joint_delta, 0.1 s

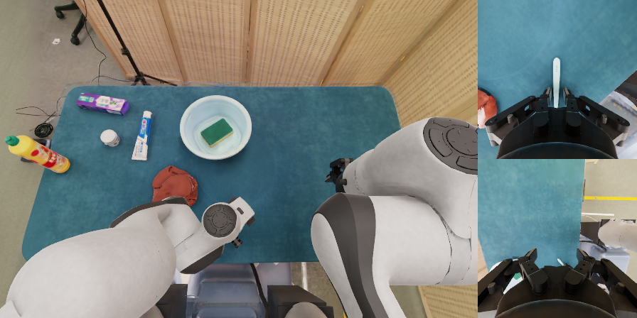R joints 1 -41 0 -153 0 112 45, 333 -249 313, 2 0 -100, -100 -1 -2, 85. L joints -20 10 -17 -160 15 169 -49, 281 0 20, 0 -1 -100, -74 -68 0, 27. Camera 228 -27 850, 35 -1 -94, 2 -100 2

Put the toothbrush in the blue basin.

L507492491499494490507473
